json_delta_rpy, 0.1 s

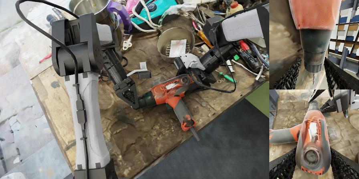R 347 54 40, -33 72 -62, 91 41 -1, 69. L 280 212 33, -66 -46 -59, -55 -25 80, 55. Camera -9 41 677, 46 24 -86, 10 -97 -22

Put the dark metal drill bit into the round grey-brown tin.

{"right": {"grip": 0.59}, "left": {"position": {"x": 0.2, "y": 0.4, "z": -0.2}, "rotation": {"roll": 0.2, "pitch": -0.4, "yaw": -0.1}, "grip": 0.60}}
